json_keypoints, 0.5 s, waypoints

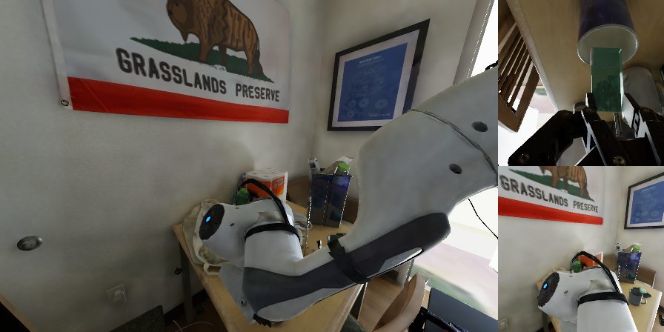R 505 251 168, 0 -65 -76, 100 0 0, 35. Camera 259 574 591, 77 -60 -22, -61 -79 2
{"arm": {"points": [504.8, 328.3, 259.2, 477.5, 250.7, 167.5, 532.9, 250.9, 167.6]}}

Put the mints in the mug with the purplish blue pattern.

{"arm": {"points": [508.1, 328.2, 211.5, 497.6, 250.6, 120.0, 517.7, 250.6, 119.9]}}
